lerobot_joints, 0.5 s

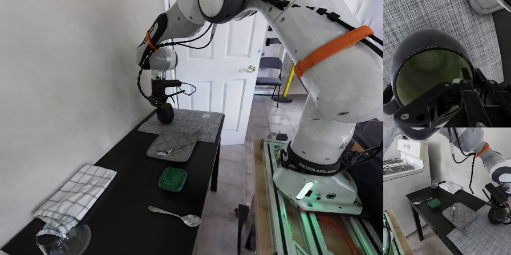R joints -17 42 -12 -87 25 125 -20, 647 -273 98, 7 20 -98, 35 91 21, 8. Camera 212 417 479, 28 -80 -54, -95 -30 -4
{"j1.pos": -16.9, "j2.pos": 42.4, "j3.pos": -12.0, "j4.pos": -87.1, "j5.pos": 24.8, "j6.pos": 125.2, "j7.pos": -20.3, "grip.pos": 10}

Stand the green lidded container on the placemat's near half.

{"j1.pos": -16.5, "j2.pos": 38.1, "j3.pos": -13.6, "j4.pos": -87.9, "j5.pos": 24.4, "j6.pos": 121.2, "j7.pos": -18.6, "grip.pos": 91}
